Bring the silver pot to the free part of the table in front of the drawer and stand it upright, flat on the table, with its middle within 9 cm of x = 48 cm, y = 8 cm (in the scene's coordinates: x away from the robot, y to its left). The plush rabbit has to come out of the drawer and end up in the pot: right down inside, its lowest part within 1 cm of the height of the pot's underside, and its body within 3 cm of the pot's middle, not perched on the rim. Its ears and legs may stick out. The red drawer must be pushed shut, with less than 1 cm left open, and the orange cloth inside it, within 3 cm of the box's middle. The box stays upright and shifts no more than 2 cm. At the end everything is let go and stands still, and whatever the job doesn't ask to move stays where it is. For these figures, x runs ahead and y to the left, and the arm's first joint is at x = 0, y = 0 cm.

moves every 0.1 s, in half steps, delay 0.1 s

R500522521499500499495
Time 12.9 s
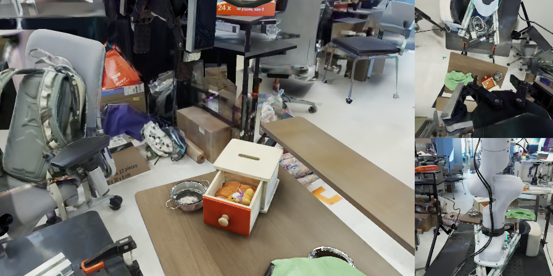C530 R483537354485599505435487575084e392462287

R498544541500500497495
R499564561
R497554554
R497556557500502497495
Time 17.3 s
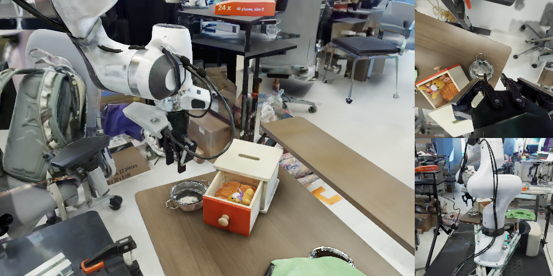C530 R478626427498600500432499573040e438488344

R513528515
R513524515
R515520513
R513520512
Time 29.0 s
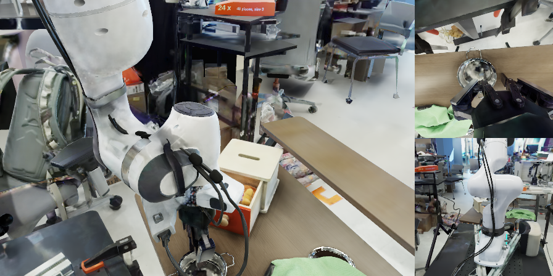C530 R493647374500600500465500594040e447487334

R494498497
R497498497
R499496499
R500496497
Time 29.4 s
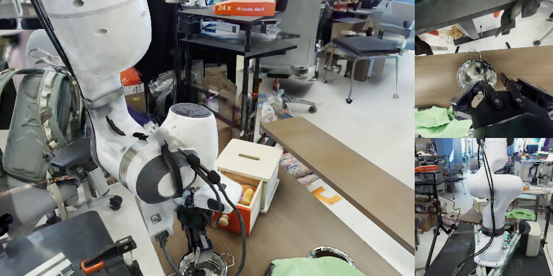C530 R492647374500600500465500594040e447487334

R500496497
R500496500
R500496500
R500496500
R500496500
R500496500
R500496500
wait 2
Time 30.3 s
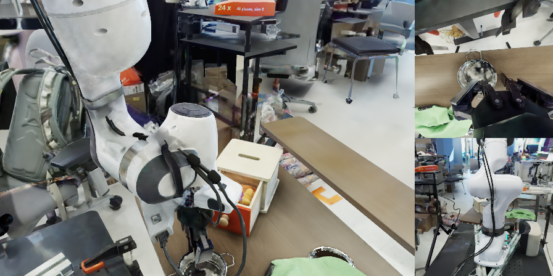C530 R493647374500600500465500594040e447487334

hold
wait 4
R503456503499504501500
R506410508499508501500
R517380520499524501500
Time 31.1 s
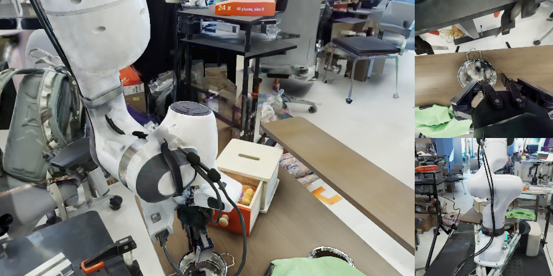C530 R493645374501600500466500594040e446485333

R523364532500540503500
R526370543500550503507
R529386551500554503507
R538414562500556503506
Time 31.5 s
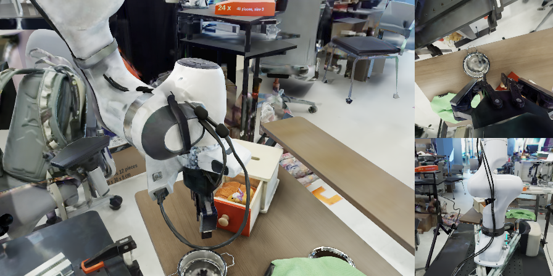C530 R497627378502600500483500599045e438477327

R546438572502556504500
R537468558500542506500
R544490565500540506500
R550506567500538506500
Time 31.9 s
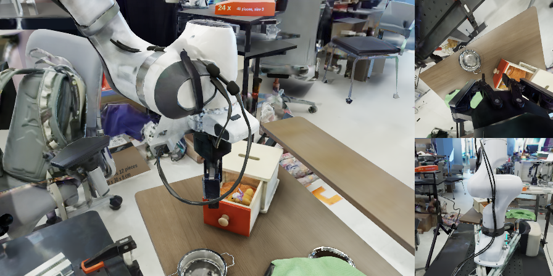C530 R503615385502600500508499600049e434474326

R551514571500538506500
R550524570499532507500
R543528563497528506500
R538530556497522506500
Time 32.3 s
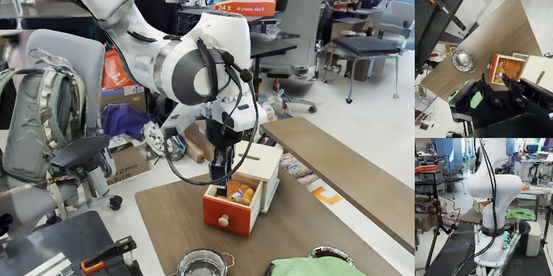C530 R509613392502600500525499597049e436477330

R531528550499518504500
R526526543500516506500
R522524539500514506500
R519522536500512506500
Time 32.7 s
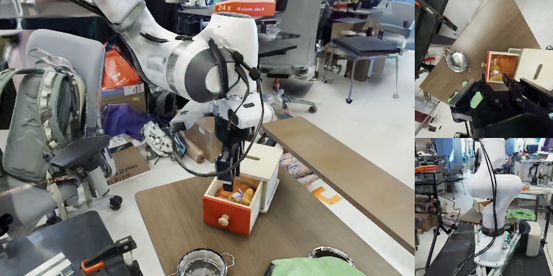C530 R513615397503600500533499594049e438480334

R519522536500510506500
R517522535500510506500
R514522532500508506500
R511522526500506506500
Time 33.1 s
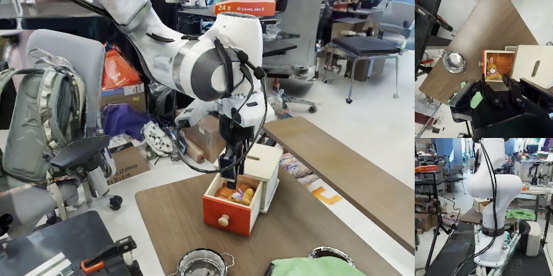C530 R515615399503600500537499593049e439482336

R507520522500504506500
R504520520500504506500
R502518518500504506500
R502516515
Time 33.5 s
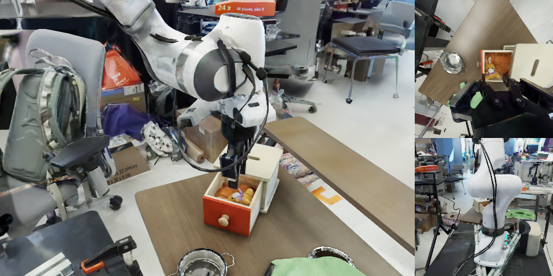C530 R515616401502600500539499592049e440484337

R503512511
R503506506
hold
hold
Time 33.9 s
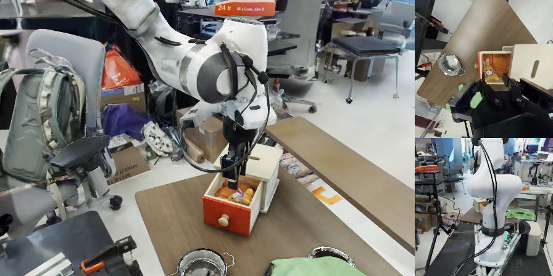C530 R516618403500600500540500592049e441486339

R499496499
R497496497
R497496497
R497496497
R497496497
R497496497
R497498497
R497498497
R497498497
R497498497
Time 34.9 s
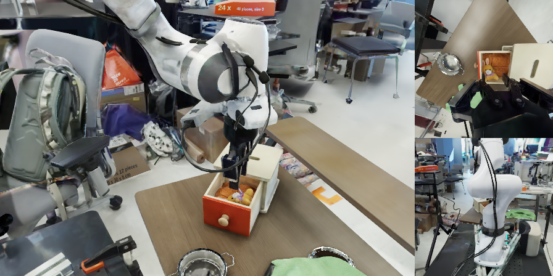C530 R516618403500600500540500592049e441486339

R497498497
R497498497
R496498496
R496498496
R496500496
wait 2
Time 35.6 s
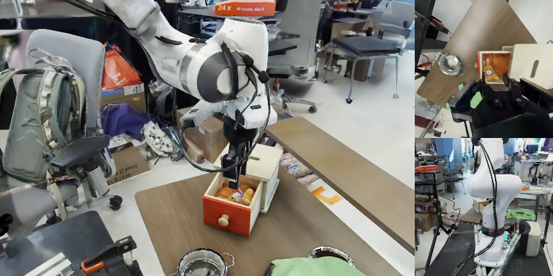C530 R516618402500600500540500592049e441486339

hold
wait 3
R502522504
R500540506
R499554507
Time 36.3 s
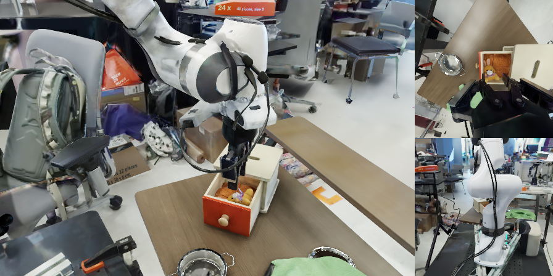C530 R515618402500600500540500592049e441486339

R503554511
R505552515
R508548518
R511542518
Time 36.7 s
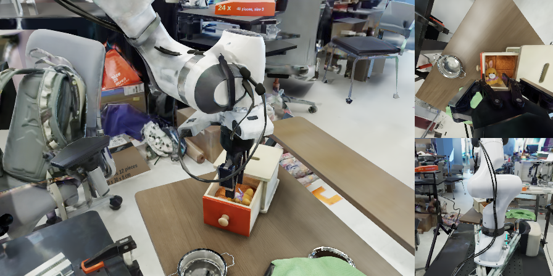C530 R514624401499600499540501592049e442487340

R512540519
R514536521
R515534522
R515534522
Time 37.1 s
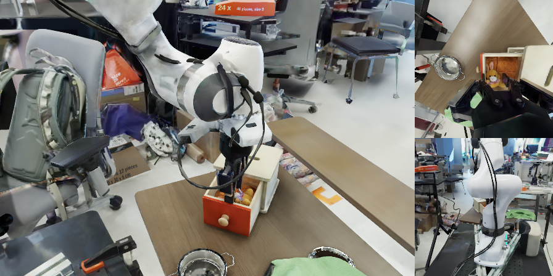C530 R514627401499600499540501592049e443489341

R517536523
R517536523
R517536523
R515536522
R515536522
R515536522
R515536522
R515536522
R515536522
R508512512
R500488503
R505488507
R508488510
R509492514
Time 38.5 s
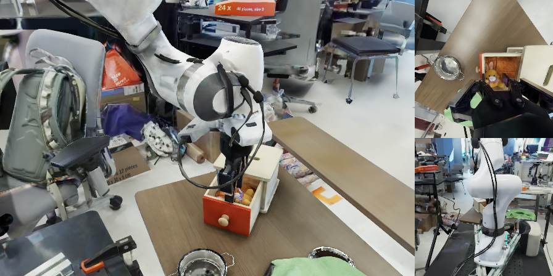C530 R514626402499600500540501592049e443489341

R511498515
R509502514
R509502514
R510502512
R510502512
R509502511
R509504511
R508504510
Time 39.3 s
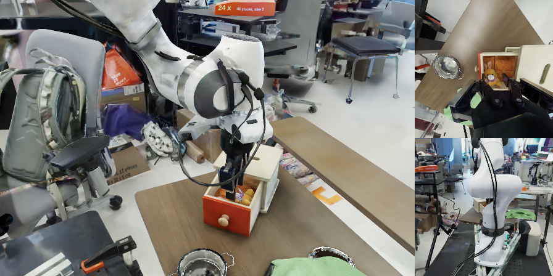C530 R515625402500600500540500592049e443488341

R506506508
R503508506
R502510504
R500508503
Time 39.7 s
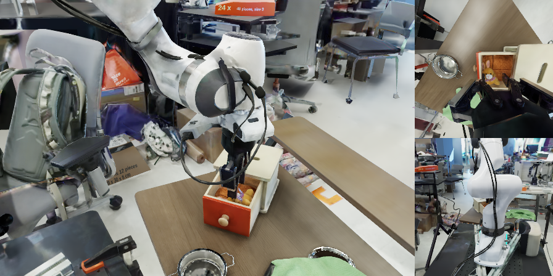C530 R515625403500600501540499592049e443489341

R500504503
hold
hold
hold
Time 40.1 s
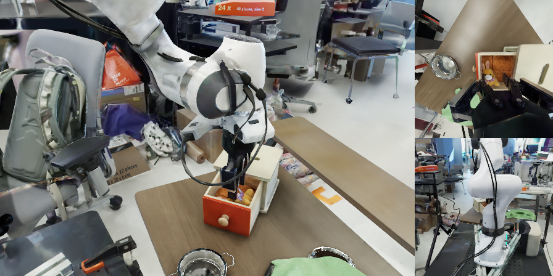C530 R516626404500600500540500592049e443490342

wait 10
R497504497
R497510497
R496516496
R497522494
R497528497
R500530500
R501526501
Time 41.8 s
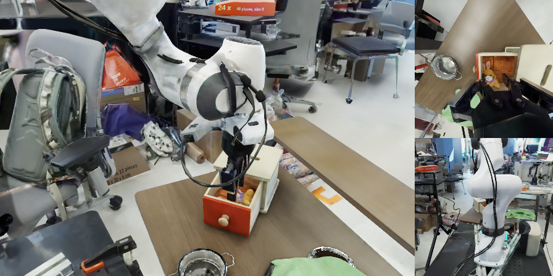C530 R515627403499600499539501592049e444490342

R504526504
R507526507
R509528508
R510526507
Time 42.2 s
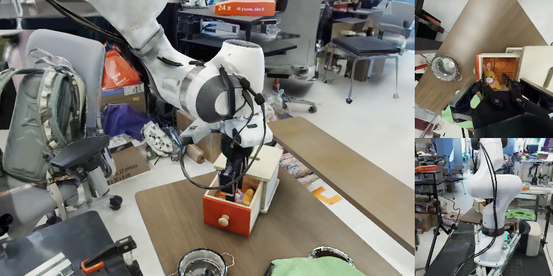C530 R514628403499600499539501592049e444491343

R509524505
R509522505
R507520504
R507520504
